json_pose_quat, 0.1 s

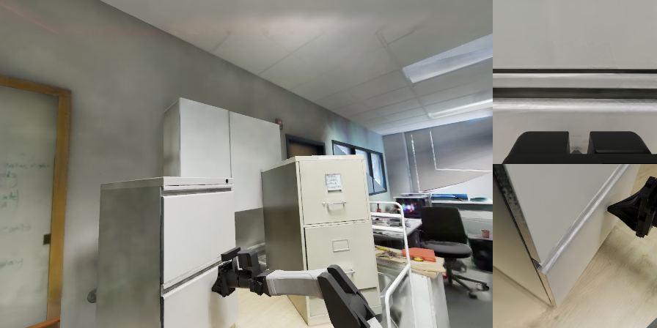R 679 99 243, 94 29 -15, 30 -96 -1, 0. Camera -25 524 637, 75 -66 11, -66 -75 -5
{"arm": {"position": [0.679, 0.099, 0.243], "rotation": [0.101, -0.750, -0.110, -0.644], "gripper": 0.000}}

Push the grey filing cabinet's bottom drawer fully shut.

{"arm": {"position": [0.692, 0.104, 0.235], "rotation": [0.100, -0.746, -0.099, -0.651]}}
